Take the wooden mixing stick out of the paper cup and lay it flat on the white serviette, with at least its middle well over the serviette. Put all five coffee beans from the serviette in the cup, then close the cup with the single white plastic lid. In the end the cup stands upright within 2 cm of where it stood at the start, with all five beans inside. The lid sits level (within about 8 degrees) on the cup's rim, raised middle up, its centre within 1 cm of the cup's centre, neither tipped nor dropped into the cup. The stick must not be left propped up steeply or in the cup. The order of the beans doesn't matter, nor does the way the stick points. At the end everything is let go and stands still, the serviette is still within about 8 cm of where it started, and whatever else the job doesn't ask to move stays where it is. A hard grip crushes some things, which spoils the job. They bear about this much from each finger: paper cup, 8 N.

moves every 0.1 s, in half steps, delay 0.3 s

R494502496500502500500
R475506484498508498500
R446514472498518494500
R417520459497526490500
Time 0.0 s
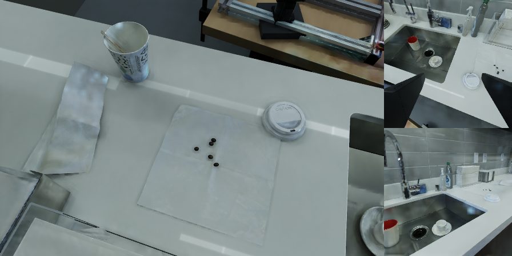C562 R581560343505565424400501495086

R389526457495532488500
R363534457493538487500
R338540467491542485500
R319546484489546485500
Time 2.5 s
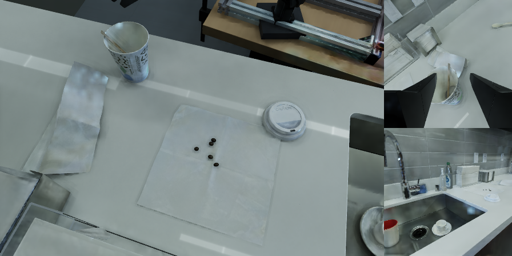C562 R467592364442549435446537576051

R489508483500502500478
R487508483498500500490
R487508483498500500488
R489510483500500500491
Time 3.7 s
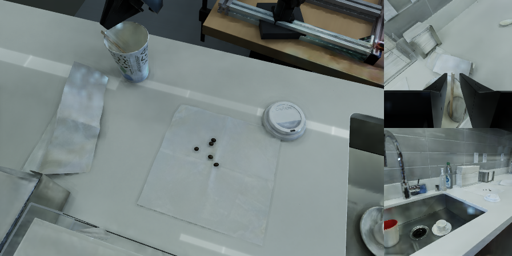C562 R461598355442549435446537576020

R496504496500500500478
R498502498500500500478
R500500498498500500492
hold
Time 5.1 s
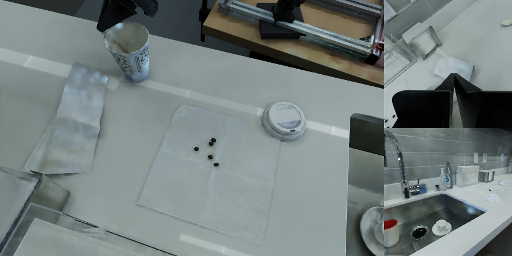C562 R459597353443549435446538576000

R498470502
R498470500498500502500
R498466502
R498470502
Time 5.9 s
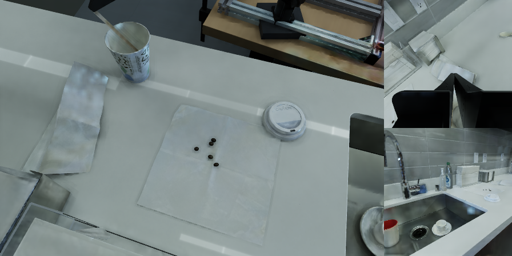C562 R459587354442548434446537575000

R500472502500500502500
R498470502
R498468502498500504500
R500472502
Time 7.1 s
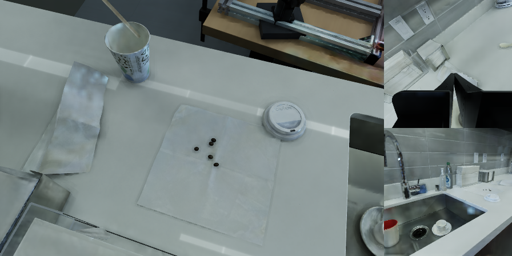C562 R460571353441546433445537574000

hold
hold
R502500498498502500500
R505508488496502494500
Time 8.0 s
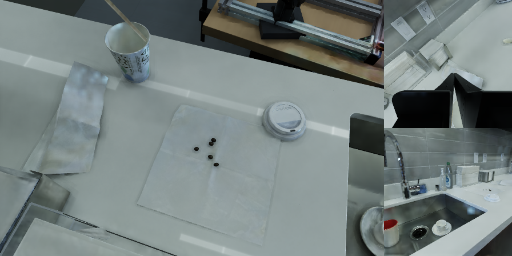C562 R463571351442546433447541575000

R550564446489516457500
R558566446491518455500
R564570449492520453500
R570570451493522455500
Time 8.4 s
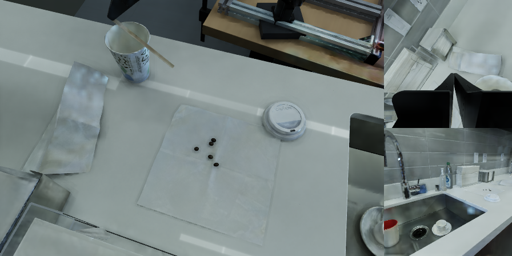C562 R471582340450556434467559574000

R574572452495524456500
R576570458497524458500
R577568462499524460500
R575564470501526464500
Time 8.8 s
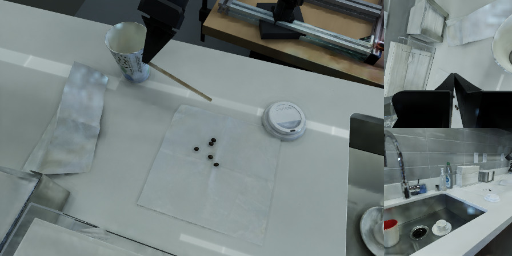C562 R485596330460567437499568573000

R572558476503526466500
R568552479502524470500
R559546485502522476500
R553540490504520480500
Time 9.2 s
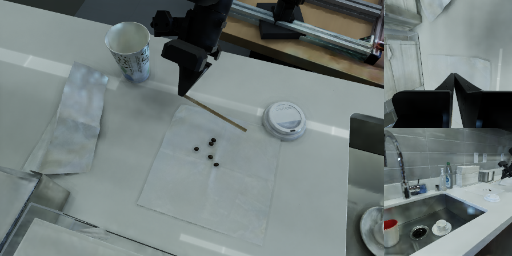C562 R501610323469576444529564571000

R541530493503516484500
R531522494501512488500
R518514497500506494500
R506506498
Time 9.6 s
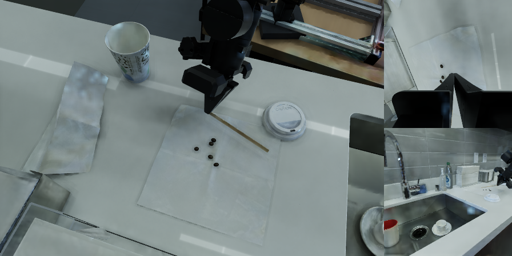C562 R513619320474583450550556566000

hold
hold
hold
hold
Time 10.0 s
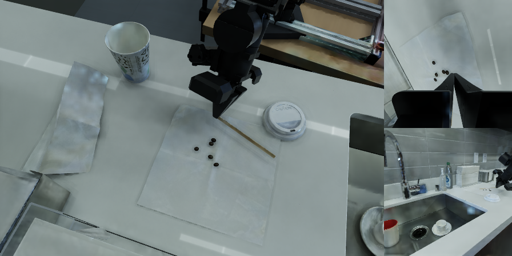C562 R516621319476584452555553565000

R500508500
R500518500
R500516500
R500512500
R500514500
R500516500
R500516500
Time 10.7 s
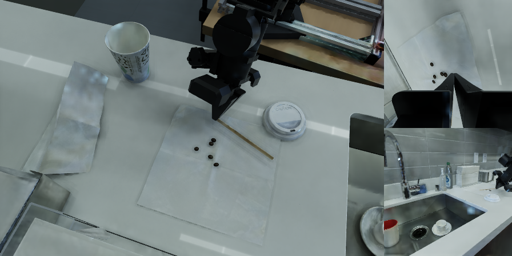C562 R516624319475584451555553565000

R500514500
R500508500500500500514
R500504500500500500513
R500502500500500500512
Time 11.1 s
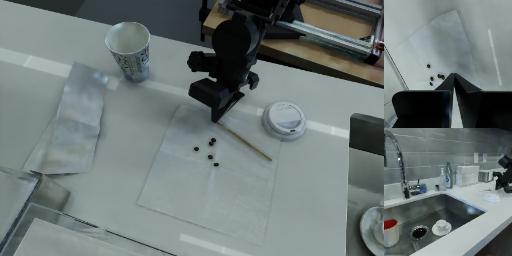C562 R516626319475584451555554564000

hold
hold
hold
hold
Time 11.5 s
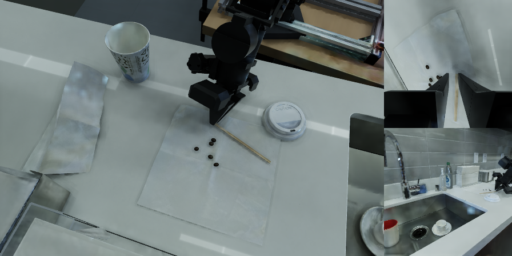C562 R516627319475584451555554564013

R498492502
R496486506
R494476506500500500511
R496470504500500500511
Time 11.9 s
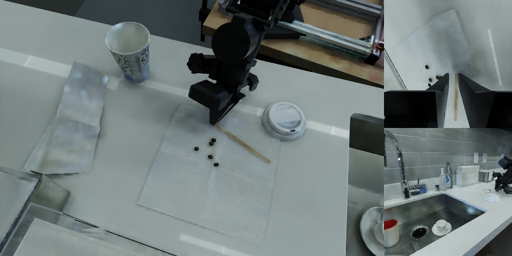C562 R516627319475584451555553565013

R500472502500500500505
R500486500
R500494498
hold
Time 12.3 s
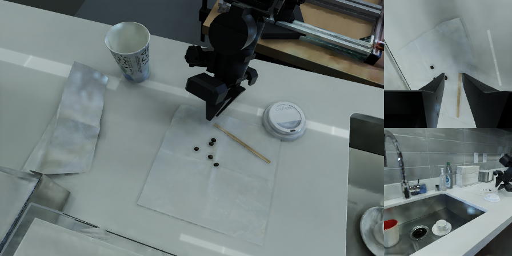C562 R514623321475584452555553565025

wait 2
R500500498502494502500
R498498496504488506500
R496498494505482510500
R494498494507478513500
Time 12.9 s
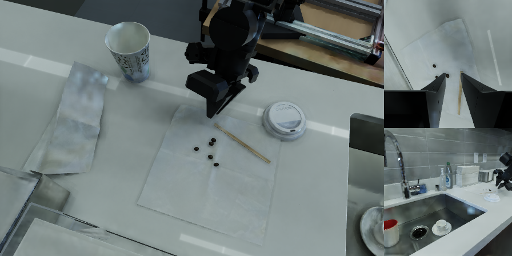C562 R514622320475584452554553565023

R495496492507474517500
R495498492509470519500
R493496489510466521500
R493496487512464523500
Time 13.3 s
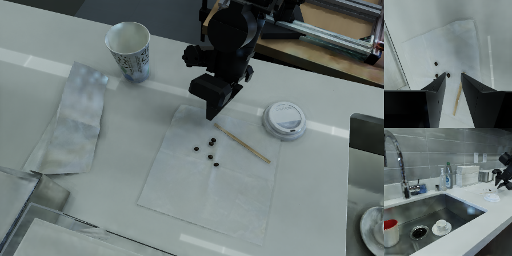C562 R514621319475584452541554573023

R493496487512462523500
R493496485512458525500
R491496485514456527500
R491498485514456527500
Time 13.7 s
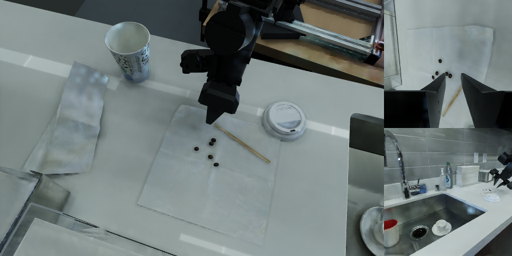C562 R513621317475584452514553584023

R491498487514454527500
R491496487514454527500
R491496487514456527500
R491498487514456527500
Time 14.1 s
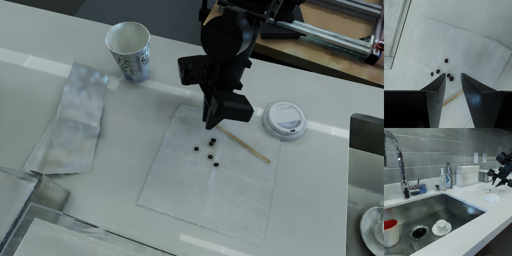C562 R511620314475584452479544587023

R493498489514458527500
R493498489514460525500
R493498489512462525500
R495498490512464523500
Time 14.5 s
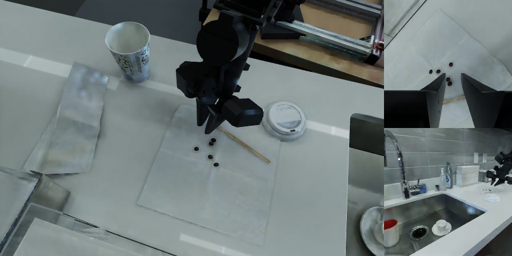C562 R509620311474584451445529578023

R495500492510468521500
R494498494509472517500
R496500494507476515500
R496498494507480513500
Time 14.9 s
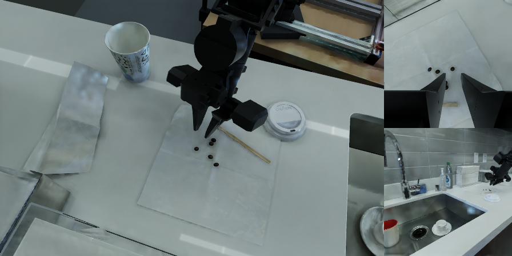C562 R508620309474583451423512563023

R498500496505486508500
R498500498502492504500
hold
hold
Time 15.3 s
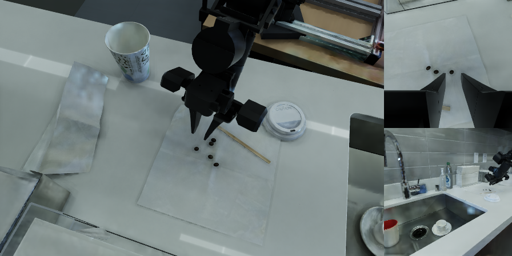C562 R508619308474583451413502550023

hold
hold
hold
hold
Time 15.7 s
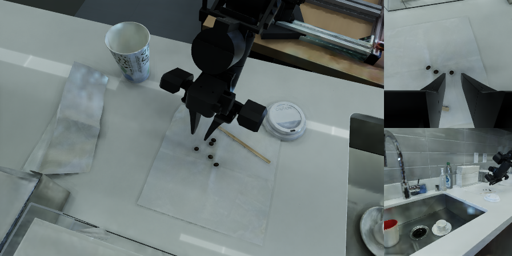C562 R507620308474583451412500548023

R496510494
R495520488
R493520487
R493522487
R493522485
R495520488
R499518492
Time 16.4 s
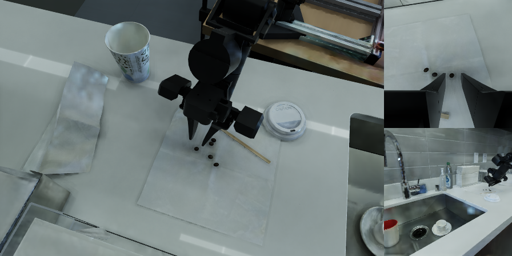C562 R506623306474583451412500548023

R498516496
R500518498
R498516500
R498510502502500500495
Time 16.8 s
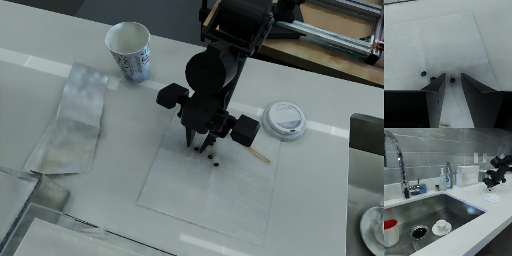C562 R506627304474583451412500548023

R500504500502500500495
R500504500500500500495
R500504502500500500495
R502504500500500500495
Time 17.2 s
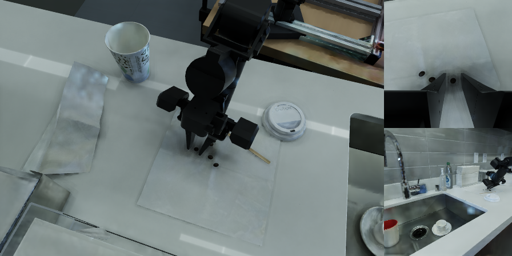C562 R505628304474583451412500548018

R500502500502500500495
R500504502502500500495
R500502500500500500495
R500502500500500500495
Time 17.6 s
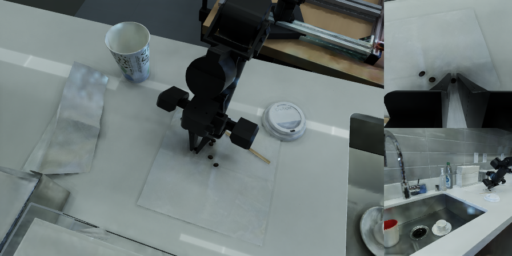C562 R505628304473583451412500548008

R500502500500500500495
R500500500500500500495
R500492502500500500509
R500482500
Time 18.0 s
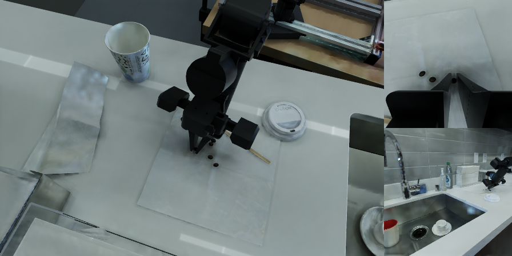C562 R506628304473583451412500548006

R502472500
R500466500
R500462500
R500464498
R500470498
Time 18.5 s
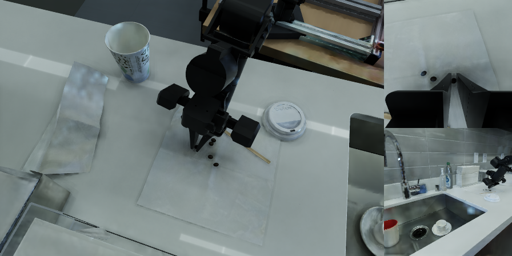C562 R506626304474583452412500548006

R500482498
R500490500
R500494500
R500496500
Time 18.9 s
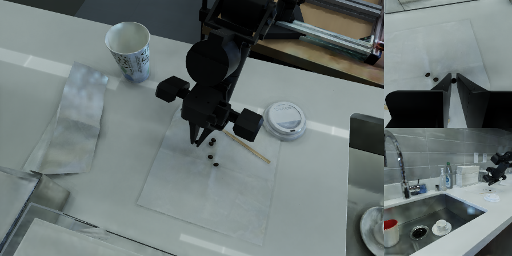C562 R506621304474583451412500548006

R500494498
R500494498
R500494498
R500496500
hold
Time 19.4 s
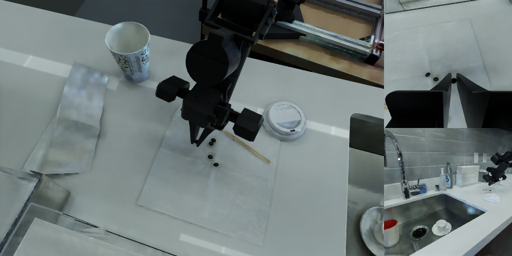C562 R506621304474583452412500548006

hold
hold
hold
hold
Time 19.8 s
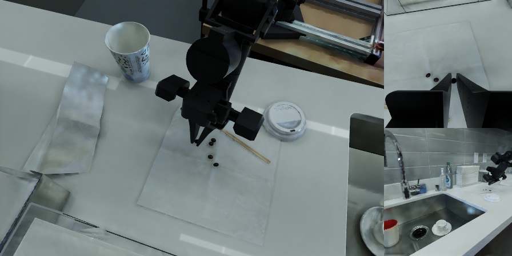C562 R506620304474583451412500548006

R472484522500508500500
R409446581496524504500
R343400656491544507500
R325378709489556509500
R359390708489552509500
R418426646493534508500
R471472564498514502500
